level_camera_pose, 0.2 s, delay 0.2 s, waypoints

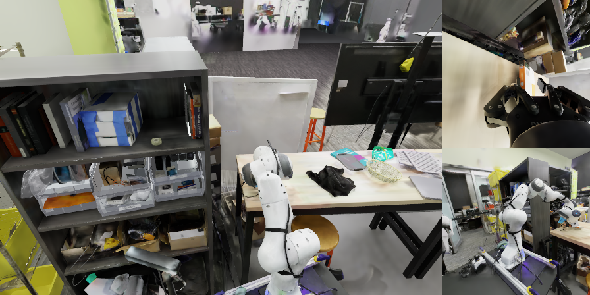R 206 1084 1338, -59 56 58, -4 -74 67, 50. Camera 1129, 0 54 84, 100 0 0
R552771584441556558496426567050

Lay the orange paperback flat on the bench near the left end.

R552771572440555558497426567050
